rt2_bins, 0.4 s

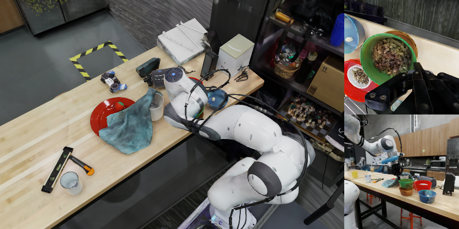R 378 -119 124, 2 -24 -97, -10 97 -24, 2. Camera -121 493 1246, 39 -42 -82, -73 -69 0

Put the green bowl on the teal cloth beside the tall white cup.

0 137 167 133 128 128 128 254
